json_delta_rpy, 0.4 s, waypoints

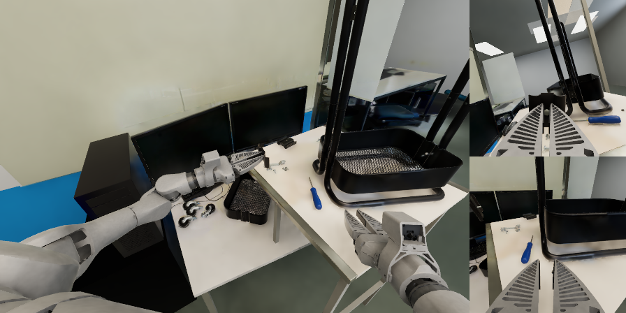R 437 -182 75, 91 9 -40, 10 -100 0, 25. L 612 97 139, 52 -85 7, -82 -51 -27, 10. Base. Head 13 36. Camera 46 35 547, 79 22 -58, 20 -98 -9

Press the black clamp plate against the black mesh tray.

{"right": {"position": {"x": 26.6, "y": -12.5, "z": -32.9}, "rotation": {"roll": -0.3, "pitch": 2.0, "yaw": -3.2}, "grip": 0.20}, "left": {"position": {"x": 3.7, "y": -23.7, "z": -2.8}, "rotation": {"roll": -7.4, "pitch": 9.5, "yaw": -5.8}, "grip": 0.04}, "base": {"forward": -0.1, "left": -0.1, "turn_left": 0.0}}
